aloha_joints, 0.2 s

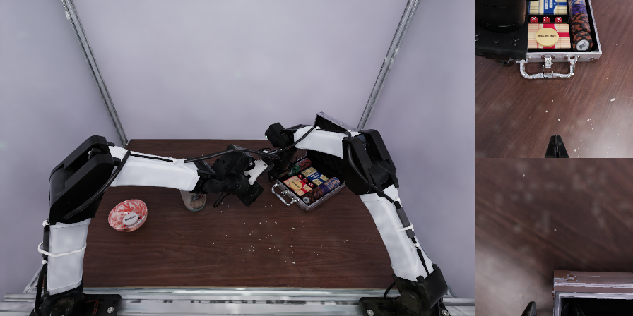R joints 30 139 116 -53 -1 -7, 455 -133 31, 20 14 -97, 60 -80 1, 30. L joints -56 116 82 -7 1 1, 305 -61 119, 40 -63 -66, -84 -54 0, 0. Camera -178 6 652, 77 1 -63, 1 -100 0
[-0.986, 2.026, 1.425, -0.121, 0.013, 0.014, 0.00, 0.517, 2.418, 2.026, -0.920, -0.025, -0.121, 0.32]

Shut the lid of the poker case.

[-0.986, 2.026, 1.425, -0.121, 0.013, 0.014, 0.00, 0.485, 2.345, 2.110, -1.118, -0.059, -0.143, 0.31]
